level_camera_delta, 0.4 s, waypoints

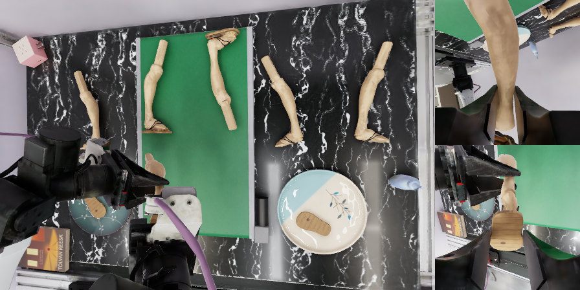R -184 410 -147, -40 77 49, 88 48 -3, 42. L -218 484 -86, 57 82 0, 38 -27 88, 20. Camera 705, -20 98 -1, 98 20 0

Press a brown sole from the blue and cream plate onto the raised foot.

R499506500497500500458 L500500500500500500480
